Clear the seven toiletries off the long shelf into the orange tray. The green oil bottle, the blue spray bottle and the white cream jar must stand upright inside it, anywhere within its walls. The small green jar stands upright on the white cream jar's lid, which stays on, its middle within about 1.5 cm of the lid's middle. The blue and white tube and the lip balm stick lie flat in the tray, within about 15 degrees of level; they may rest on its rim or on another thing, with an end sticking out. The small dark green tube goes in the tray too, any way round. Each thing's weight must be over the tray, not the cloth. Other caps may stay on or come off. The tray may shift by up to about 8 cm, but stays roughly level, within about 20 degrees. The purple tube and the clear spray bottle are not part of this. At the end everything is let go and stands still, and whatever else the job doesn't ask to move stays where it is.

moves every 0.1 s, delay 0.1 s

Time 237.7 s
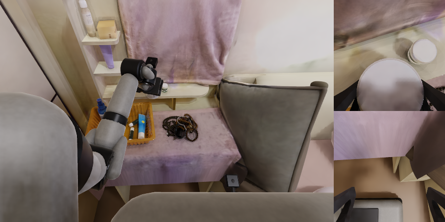C546 R558674309501574567600500498089e575596207 L487614399516579560597500474062e461584295

L499488500
L497480492
L496474484
L498481489
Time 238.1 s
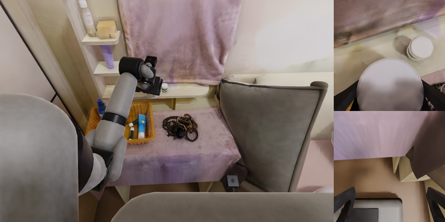C546 R558674309501574567600500498089e575596207 L486610396516579560597499474062e461585294

L498493497
L498498500
L498497501
L498498500
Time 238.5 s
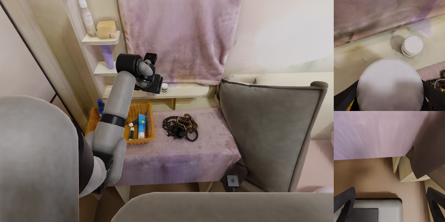C546 R558674309501574567600500498089e575596207 L487607394517578560597499474062e461586293

L498497501
L498497501
L499497501
L499497501
